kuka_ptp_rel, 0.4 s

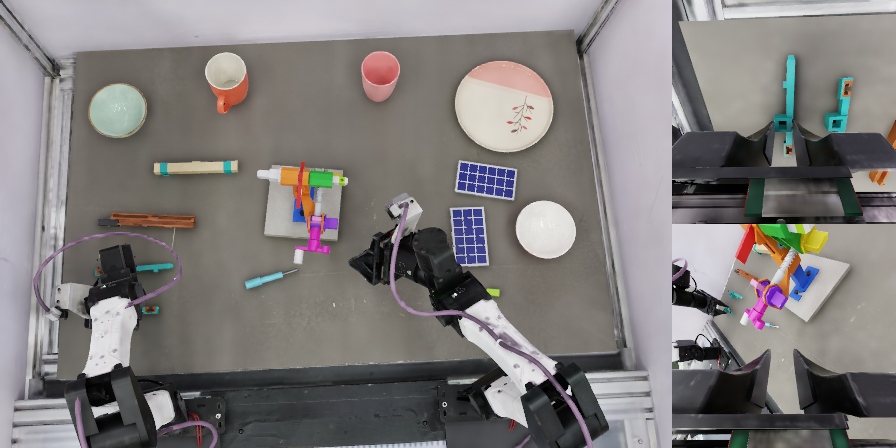R joints 29 72 35 6 -22 25, 271 -70 131, 51 71 -47, 47 -70 -54, 34. L joints 12 79 37 -40 -28 -74, 204 403 20, 1 49 -87, 100 -2 0, 27. Camera -14 -11 1441, 26 -1 -97, -5 -100 0

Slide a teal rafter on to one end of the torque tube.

R: PTP_REL {A1 0.93, A2 -0.02, A3 1.72, A4 -3.18, A5 0.53, A6 -6.29}
R: GRIP(34.5)
L: PTP_REL {A1 -0.49, A2 -2.57, A3 4.06, A4 -9.64, A5 1.11, A6 0.96}
L: GRIP(0.0)
